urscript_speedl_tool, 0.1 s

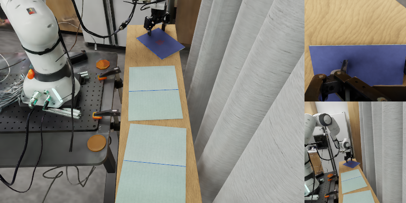R 21 722 1023, -9 99 -6, 81 10 58, 87. Camera 748, 0 79 62, 100 0 0

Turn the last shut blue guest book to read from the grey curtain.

speedl(in_tool([0.000, -0.030, -0.001, 0.00, -0.01, -0.10]), a=5)
rq_move(2)
